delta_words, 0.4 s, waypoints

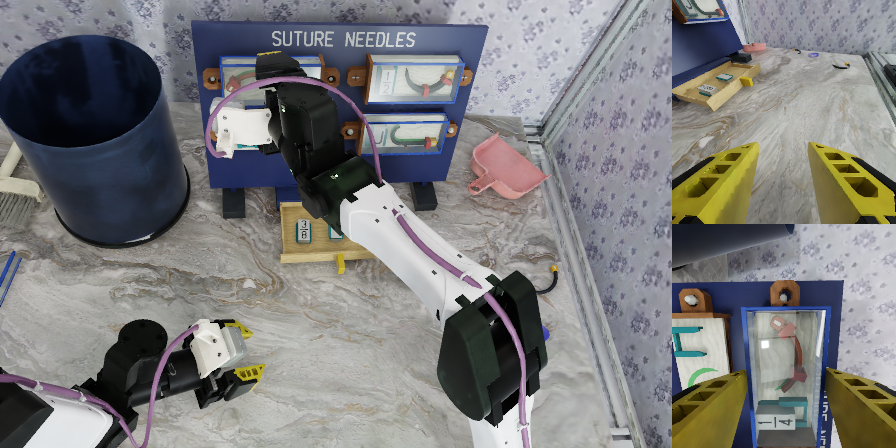R -39 568 563, -38 24 90, -3 -97 24, 70. L -43 786 240, 85 35 39, 41 0 -91, 46. Camera 841, 9 85 51, 99 -11 0

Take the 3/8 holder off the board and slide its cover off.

R right 3 up 6 near 13 cw 1 close 13 L right 0 tipaway 0
